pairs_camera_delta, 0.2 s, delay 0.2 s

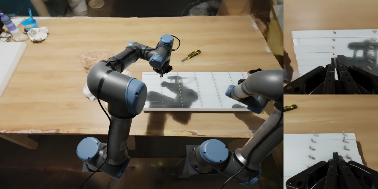R 718 -101 1204, 2 -24 97, 100 0 -2, 0. L 139 -137 1171, 1 51 86, 100 1 -1, 5. Camera 1043, -1 -52 -86

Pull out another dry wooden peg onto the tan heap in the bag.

R: position x=+0 y=+0 z=+0 | L: position x=-51 y=-54 z=+1 rotation rx=+4.2 ry=-1.1 rz=-3.3 grip=-5
